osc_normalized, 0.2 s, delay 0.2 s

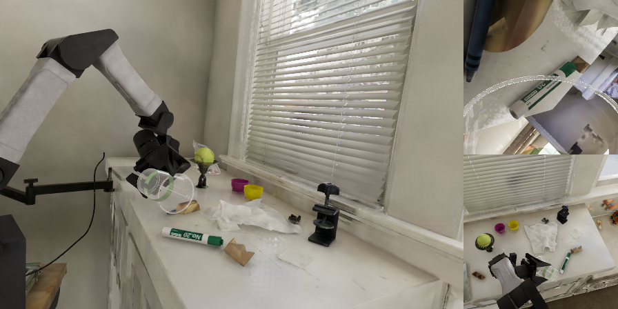R 291 -114 88, -11 -86 -50, 52 -48 71, 70. Camera -34 -647 248, 71 69 -14, 71 -70 10

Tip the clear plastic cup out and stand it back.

[-0.035, -0.014, 0.005, -0.008, 0.023, 0.001, -0.82]
